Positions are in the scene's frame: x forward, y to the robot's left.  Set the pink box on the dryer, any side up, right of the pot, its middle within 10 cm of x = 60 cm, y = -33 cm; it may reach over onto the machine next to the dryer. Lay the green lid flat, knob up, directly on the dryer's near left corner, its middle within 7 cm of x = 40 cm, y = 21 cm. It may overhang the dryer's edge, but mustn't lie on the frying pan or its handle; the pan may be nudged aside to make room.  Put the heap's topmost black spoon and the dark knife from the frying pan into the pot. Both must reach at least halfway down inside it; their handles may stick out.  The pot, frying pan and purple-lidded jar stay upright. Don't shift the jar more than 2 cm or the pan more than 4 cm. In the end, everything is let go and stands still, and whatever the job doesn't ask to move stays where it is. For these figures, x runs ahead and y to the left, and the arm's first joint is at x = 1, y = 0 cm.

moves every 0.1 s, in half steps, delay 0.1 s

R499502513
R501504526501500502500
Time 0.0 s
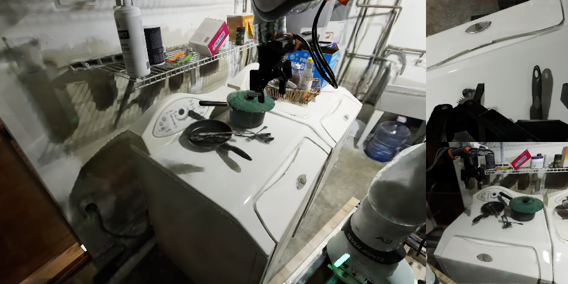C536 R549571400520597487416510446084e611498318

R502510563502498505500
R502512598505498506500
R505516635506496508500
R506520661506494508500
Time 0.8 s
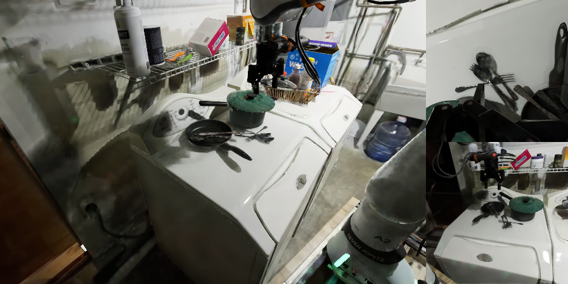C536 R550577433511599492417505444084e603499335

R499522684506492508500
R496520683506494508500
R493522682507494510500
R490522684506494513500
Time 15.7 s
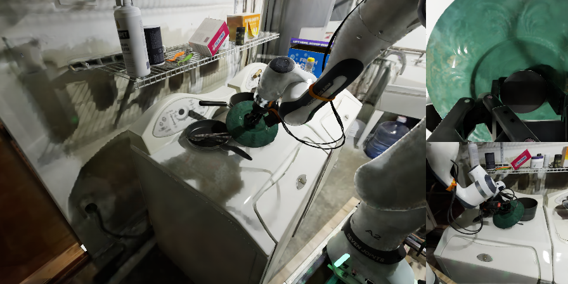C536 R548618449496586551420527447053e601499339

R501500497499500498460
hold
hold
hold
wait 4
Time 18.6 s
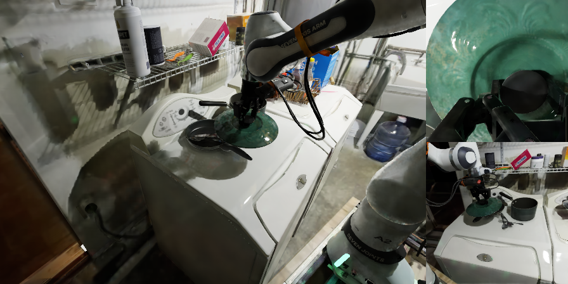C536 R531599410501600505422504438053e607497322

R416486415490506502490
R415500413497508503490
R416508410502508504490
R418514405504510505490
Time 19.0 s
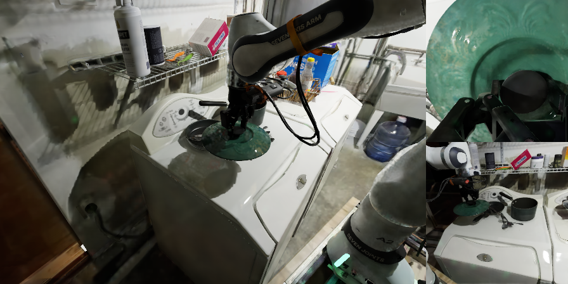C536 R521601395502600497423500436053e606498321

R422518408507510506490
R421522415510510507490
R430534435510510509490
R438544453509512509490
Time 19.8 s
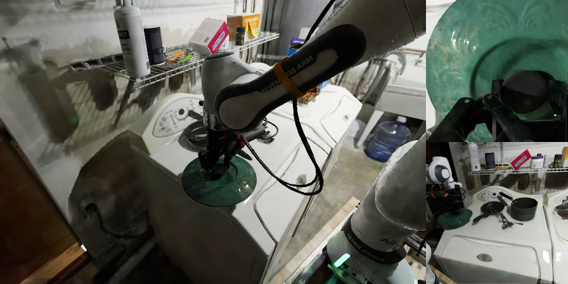C536 R508621367504600496423500436053e599498324

R476544535510508509490
R477532537512508508490
R477518537512508508490
R477508537512508508490
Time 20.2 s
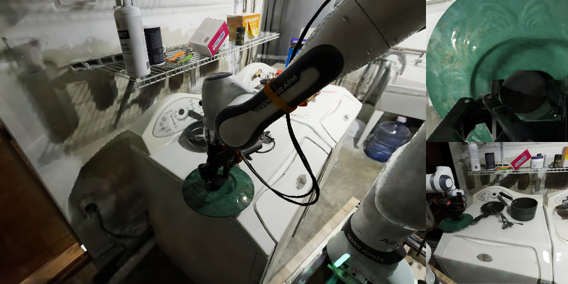C536 R507631367504600494422499437054e595499329

R477500537512508508490
R481498537512506508490
R483496536512506508490
R482496534512506508490
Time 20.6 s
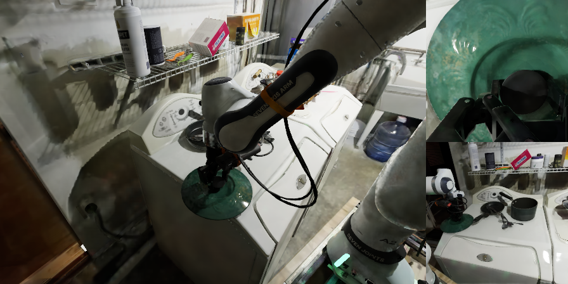C536 R507632367503600495422499437054e593499330

R482496534512506508490
R482496534511506506490
R484496533511506506490
R484496533511506506490
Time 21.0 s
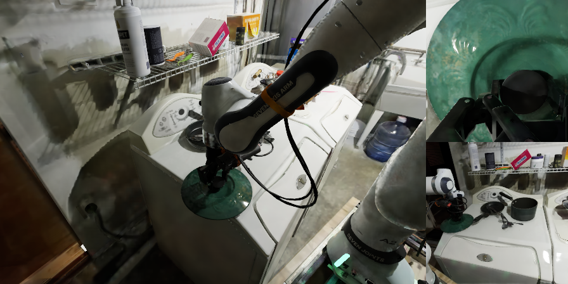C536 R507632367503600495422499437053e593499330

R484496533510506507490
R486496528510506507490
R490496522506504504490
R495496513
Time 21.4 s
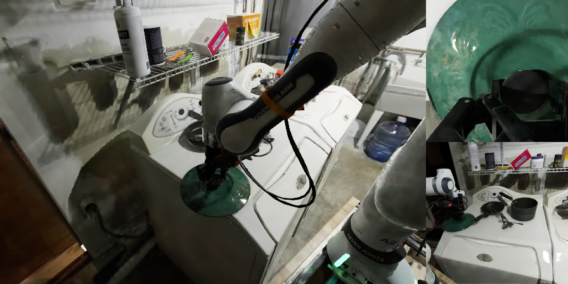C536 R505632371500600500421500439054e593499331

R498496505
R498496501
R498496501
R498496501
R498496501500500500517
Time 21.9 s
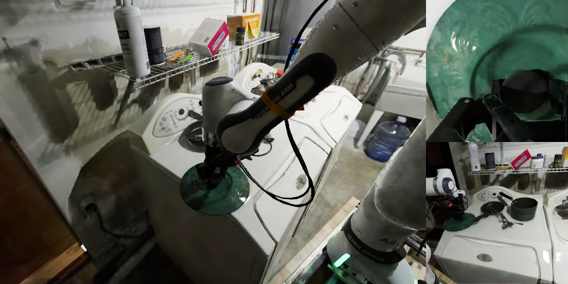C536 R505632372500600500421500439053e593499331

R498496501500500500517
R498494501500500500517
R503498497500500500512
R512506492
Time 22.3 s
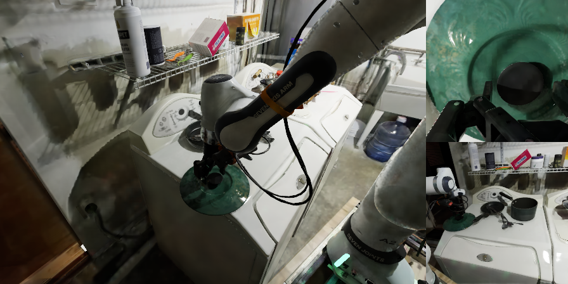C536 R503630373498600501421499439071e593499331

R516510491
R516510491
R514508492
R510492493
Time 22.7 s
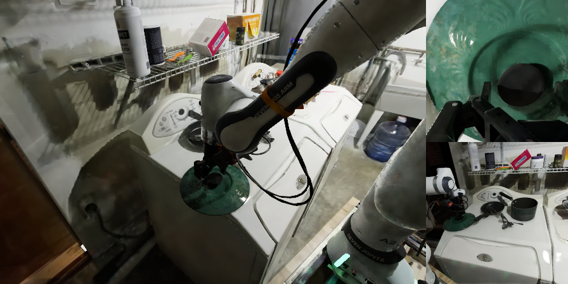C536 R504631372499600501421500439071e593499331

R505478496
R504446498
R503420501
R513404518497492499495
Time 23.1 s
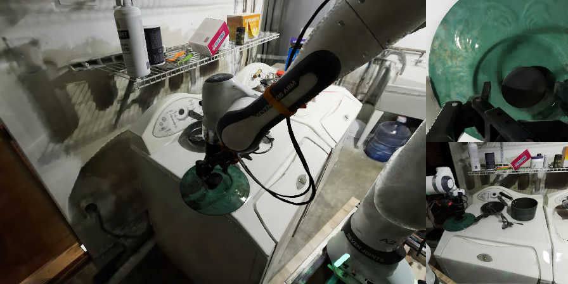C536 R505628372501600502420502440071e595499328

R523396536495484498495
R546416569492472497494
R562436595489462496500
R576460617487456495494
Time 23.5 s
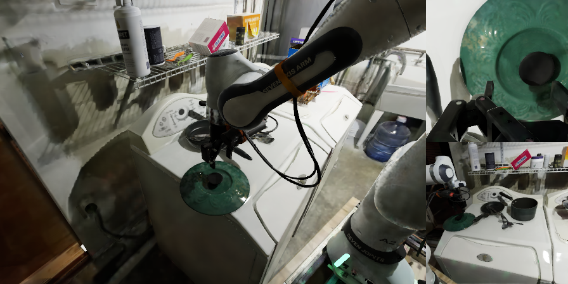C536 R512615381504600502427504432064e601498324

R584474629488450492500
R585480637487446490494
R585482642491444489500
R582486645491444489495
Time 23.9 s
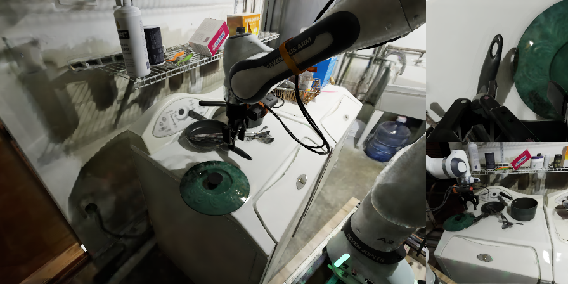C536 R527610400508600499445504417057e603498326

R581490648491444489500
R581498648491444489500
R580506650490446487500
R579522649491448489500
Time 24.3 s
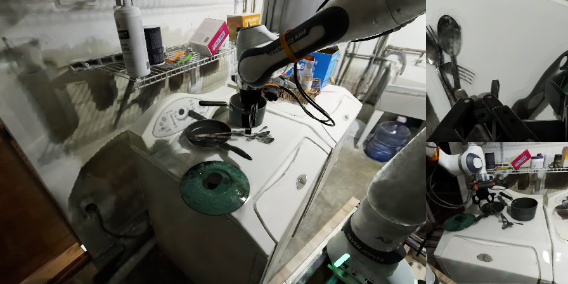C536 R542608421514599500468504405054e602498333

R577536649491452489500
R571546639491456491500
R561550633492460492500
R542542608494468496500
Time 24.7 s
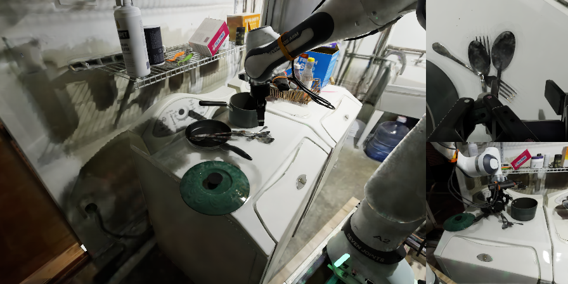C536 R555612437519598499486502401054e599500342

R524534588497476497500
R505524561499482498500
R495514542500488500500
R489510529501490502500
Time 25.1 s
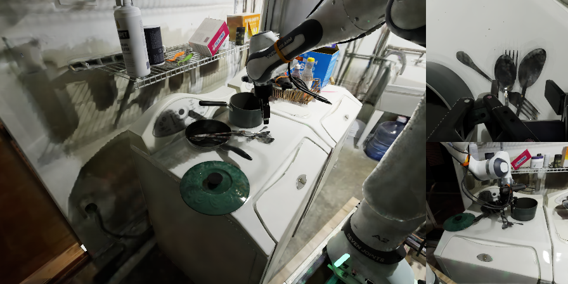C536 R561616447521598498495499400054e596502350

R489508525501492502500
R490508522501492502500
R492508521501494502500
R491510519
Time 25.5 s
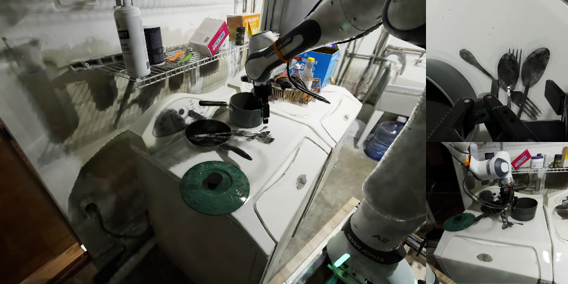C536 R560616448521598499497500400054e596503351

R495508513
R497506508
hold
hold
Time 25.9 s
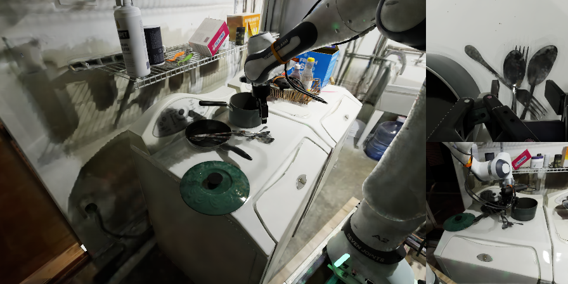C536 R559617450521598499499500400054e595503353

hold
R501496497
R500498496
R500498496
R500498496
R500498496
R500498496
R500498496
R500498496
R500498496
R500498496
R500498496
R500500496
R500500496
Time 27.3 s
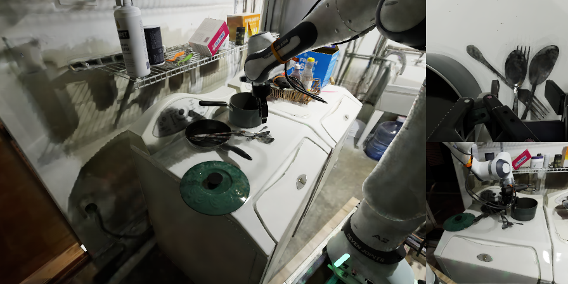C536 R559617450521598500499500400054e595503353

R500502496
R500502496
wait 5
R500502500500500504500
R503504501501502508500
R509510500501502522495
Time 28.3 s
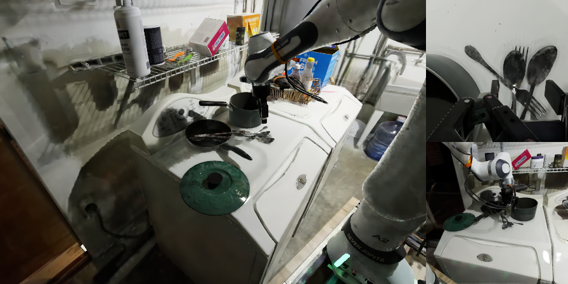C536 R559617450520598499498500400054e596503352

R514514502503502531495
R523520503503504542493
R531522501504504549500
R533524501503504551500
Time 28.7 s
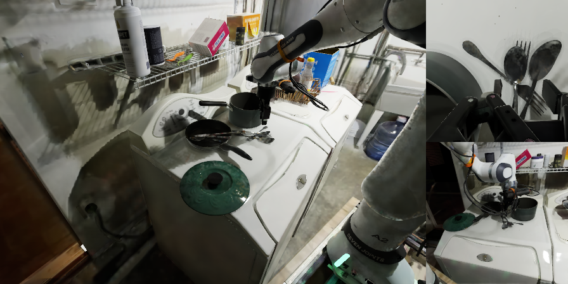C536 R560619450504600500496500400047e598502351

R532524499505504550500
R522528499505502541500
R513532501506502532500
R501538502504500520500
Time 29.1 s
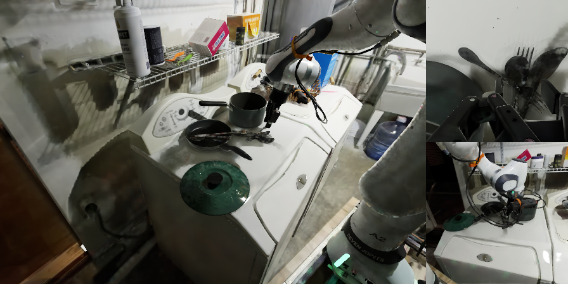C536 R564624450477597501492499400046e601501349

R493544503502498510500
R488548508
R485550511
R483546512
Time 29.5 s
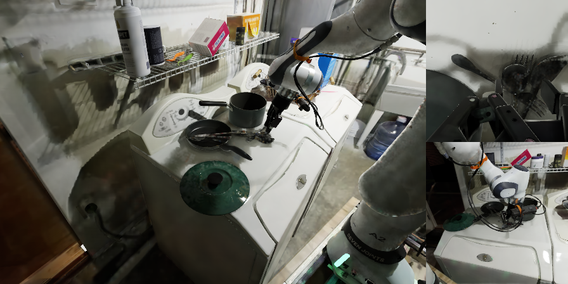C536 R564628449473596501491499400046e601502350

R482542513
R484532514
R486524513
R489516514
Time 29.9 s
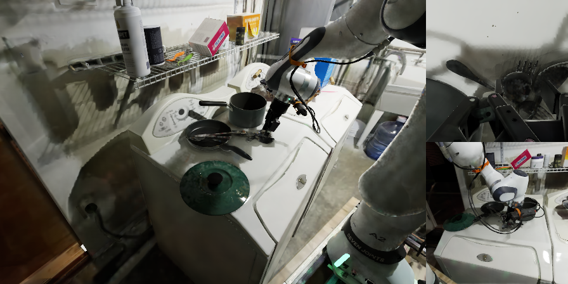C536 R563633449473596501492499400046e600503353

R489512514
R489510514
R489508514
R490508513503498501460
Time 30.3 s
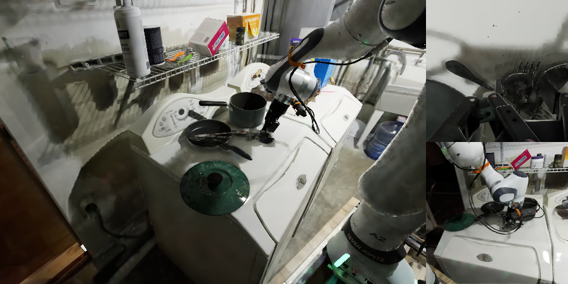C536 R563634449473596502492499400046e599503354

R494506511503498501460
R498504510501500502460
R502502504500500500464
R503502503500500500465
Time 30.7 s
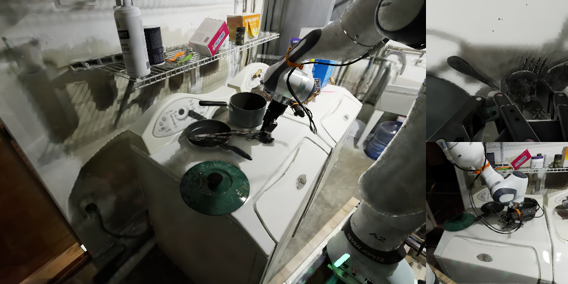C536 R561634450472596502493500400036e599504355

R504502500500500500465
R504502498
R504502498
hold
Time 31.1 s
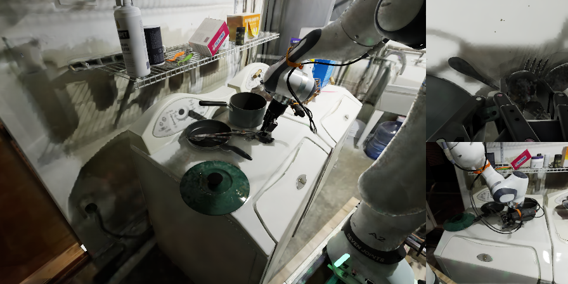C536 R562634451472596503493501400036e599504355

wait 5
R503492497
R505484498
R513456499
R520426500499500498490
R521384504499500494490
R523352507498500490490
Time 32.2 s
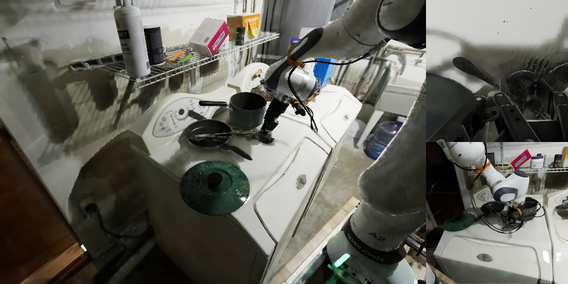C536 R563630452472596503493501400035e600503353

R517334523497500479490
R513332538498500470490
R507348569498502457490
R500368594499502448490
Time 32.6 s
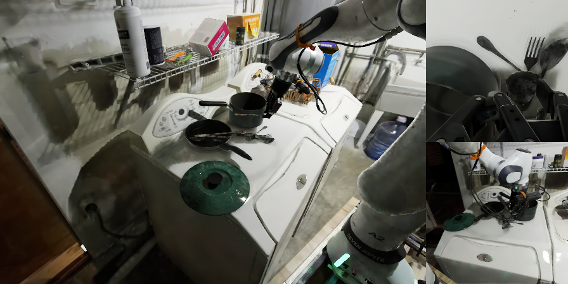C536 R564608457482598503496502400035e602501349

R493386617499502439490
R488400636499502433490
R490426640499504435490
R491446637502506440490
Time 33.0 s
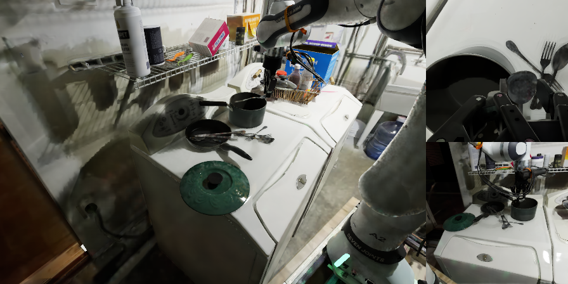C536 R563592472510599503500503400035e596506358

R495490612503508457490
R501522587502508471490
R509556555502508484490
R516576532501508493490
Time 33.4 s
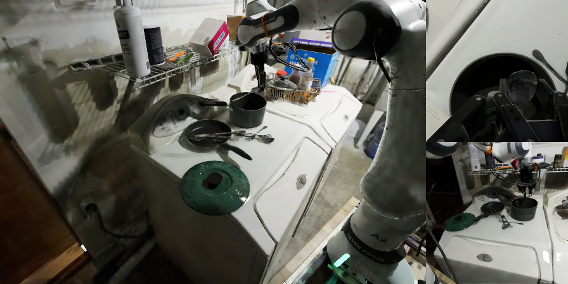C536 R560595484523597502502502400035e589515371

R517580519504508500490
R516582512506508504490
R512574503507508506490
R509566496505508506490
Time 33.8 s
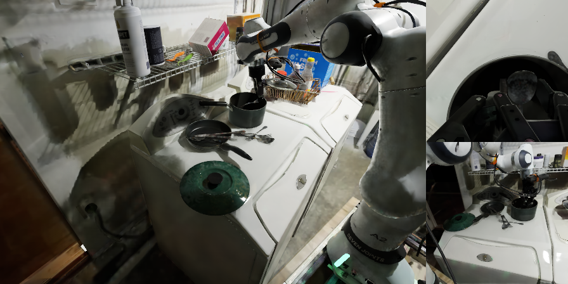C536 R561610488523597502501501400035e588520377

R506550493504508505490
R504536494503508503490
R502520495503508503490
R500508496505508502490
